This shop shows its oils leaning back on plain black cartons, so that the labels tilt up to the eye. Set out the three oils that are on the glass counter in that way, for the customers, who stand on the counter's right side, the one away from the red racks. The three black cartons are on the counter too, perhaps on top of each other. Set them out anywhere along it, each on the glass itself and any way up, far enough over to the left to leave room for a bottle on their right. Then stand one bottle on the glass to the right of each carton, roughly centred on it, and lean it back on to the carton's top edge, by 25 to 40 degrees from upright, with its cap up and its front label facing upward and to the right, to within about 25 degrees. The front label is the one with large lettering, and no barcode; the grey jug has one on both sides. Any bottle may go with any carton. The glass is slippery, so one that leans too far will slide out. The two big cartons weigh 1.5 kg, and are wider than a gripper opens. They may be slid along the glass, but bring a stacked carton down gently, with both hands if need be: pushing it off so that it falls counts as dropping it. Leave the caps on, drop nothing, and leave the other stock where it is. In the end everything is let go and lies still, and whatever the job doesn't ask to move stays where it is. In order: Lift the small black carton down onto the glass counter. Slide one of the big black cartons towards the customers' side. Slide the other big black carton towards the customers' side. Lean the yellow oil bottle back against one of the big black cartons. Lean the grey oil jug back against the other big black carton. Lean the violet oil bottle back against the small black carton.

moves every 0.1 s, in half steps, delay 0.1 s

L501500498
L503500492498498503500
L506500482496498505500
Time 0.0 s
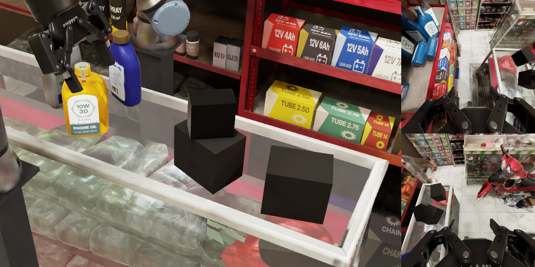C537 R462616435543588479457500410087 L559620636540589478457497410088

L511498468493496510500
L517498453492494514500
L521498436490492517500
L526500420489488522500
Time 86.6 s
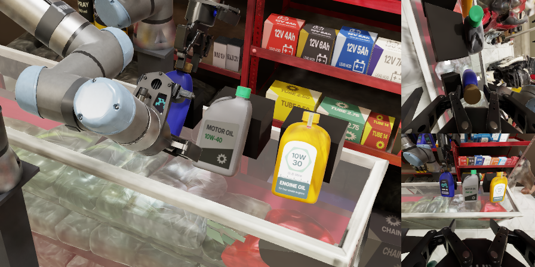C537 R492666457530574561590500456087 L496679550477584452449447432070

L501488508500500500510
L503480512
L503474512
L505468511
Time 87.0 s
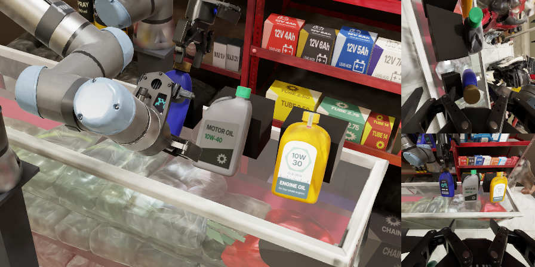C537 R492666457530574561590500456087 L496677551477584451449447432087

L504464508
L504462505
L502472504
L500480503
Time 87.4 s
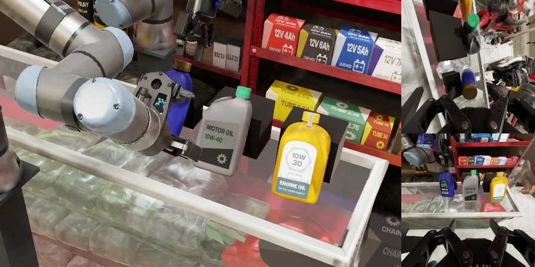C537 R492666457530574561590500456087 L497673552477584451449447432087

L499490502
L499496502
hold
hold
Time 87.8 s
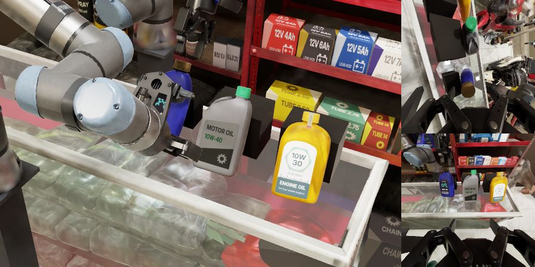C537 R492666457530574561590500456087 L497671552477584451449447432087

hold
L505488504
L513458512
L521416525
L525380538
L521364545
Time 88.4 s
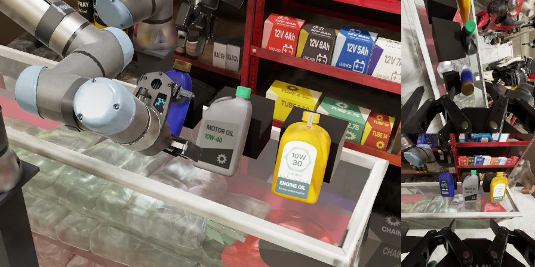C537 R492666457530574561590500456087 L498667553477584452449447432087

L515378543
L508412533
L504446522
L502472511
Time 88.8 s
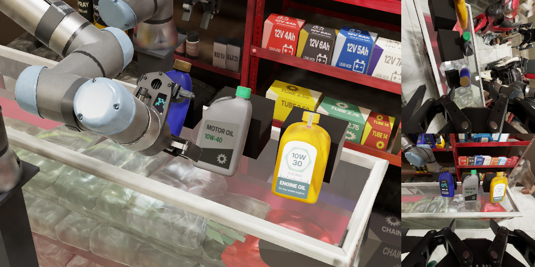C537 R492666457530574561590500456087 L500652558477584452449447432087

L501486506
L500494503
hold
hold
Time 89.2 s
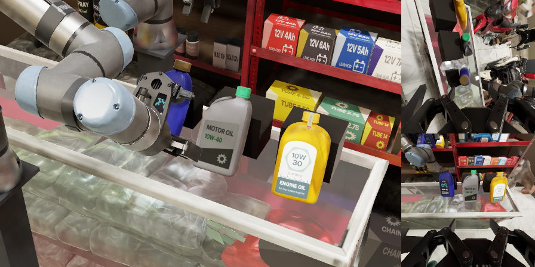C537 R492666457530574561590500456087 L500650559477584452449447432087

hold
hold
hold
hold
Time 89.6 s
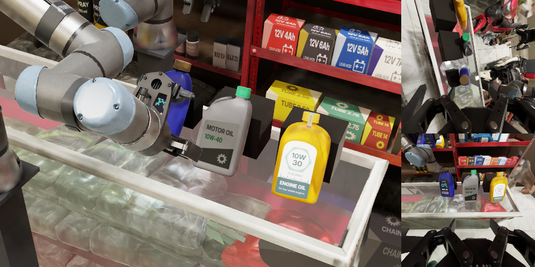C537 R492666457530574561590500456087 L500650560477584451449447432087

hold
hold
hold
hold
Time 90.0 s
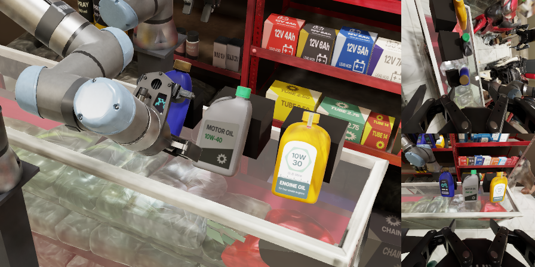C537 R492666457530574561590500456087 L500650559477584451449447432087

hold
hold
hold
hold
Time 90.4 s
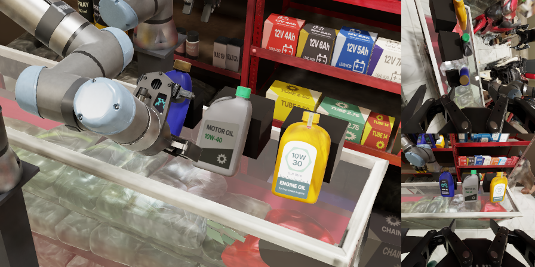C537 R492666457530574561590500456087 L500650559477584451449447432087

done
